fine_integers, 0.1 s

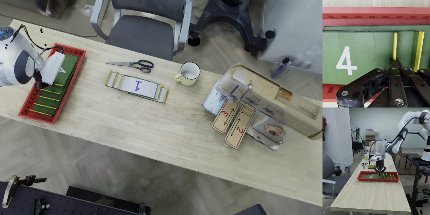R 611 288 41, 0 0 -100, -100 2 0, 3. Camera 302 -248 910, 34 1 -94, 21 -98 6
61106,28849,4140,-21998,22424,-2,339

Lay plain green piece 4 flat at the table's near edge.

61495,28881,6727,-21989,22426,34,0
